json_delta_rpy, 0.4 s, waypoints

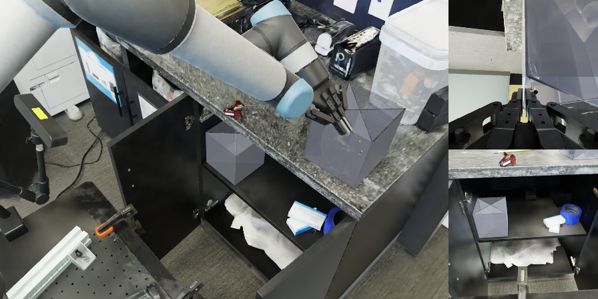R 768 -114 541, 11 -78 -62, 99 14 -1, 3. Camera 156 -459 1179, 43 52 -74, 78 -63 0

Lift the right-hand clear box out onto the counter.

{"arm": {"position": {"x": 0.0, "y": 0.0, "z": -4.9}, "rotation": {"roll": -0.2, "pitch": -0.1, "yaw": -0.3}, "grip": 0.00}}
